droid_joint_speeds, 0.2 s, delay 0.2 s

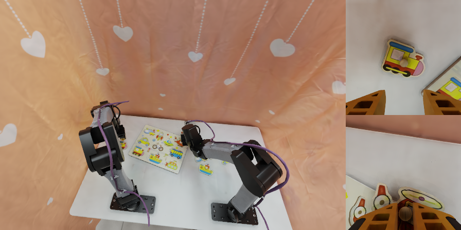R joints 40 99 47 8 20 19, 361 -5 59, 74 16 -66, 21 -98 0, 11. L joints 27 101 74 -63 0 5, 281 373 76, 0 -1 -100, 38 -92 1, 33. Camera -109 62 811, 63 3 -78, 9 -100 3

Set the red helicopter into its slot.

[0.09, 0.07, 0.03, -0.04, 0.09, 0.13, 1.00, 0.00, 0.00, 0.00, 0.00, 0.00, 0.00, 0.64]
